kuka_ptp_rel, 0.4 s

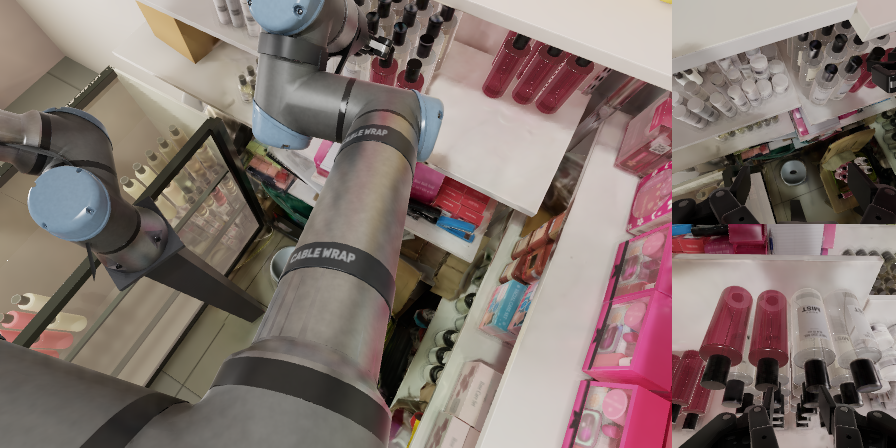R joints 124 -72 95 -156 -99 -171, 564 190 186, 64 25 -72, -36 93 0, 44. L joints 72 -126 113 -102 -82 -17, 371 365 302, 46 0 -89, 1 -100 1, 88. Camera 189 -182 645, 23 28 -93, 77 -64 0

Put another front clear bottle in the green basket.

R: PTP_REL {A1 1.00, A2 2.04, A3 -1.56, A4 -0.35, A5 -0.68, A6 0.74}
R: GRIP(44.4)
